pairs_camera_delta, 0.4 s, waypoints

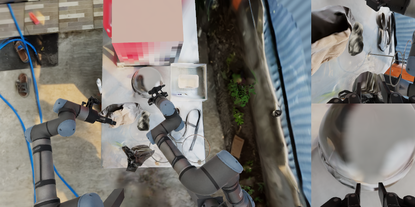R -3 -51 1468, -22 -25 94, 88 -47 8, 32. L -245 111 1264, 72 33 62, 65 2 -76, 35. Camera 1468, 0 -17 -99

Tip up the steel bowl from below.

R: position x=-1 y=+44 z=-34 rotation rx=+4.2 ry=+2.3 rz=+10.2 grip=+21 | L: position x=+40 y=-97 z=+9 rotation rx=-0.8 ry=-5.9 rz=-12.1 grip=-28
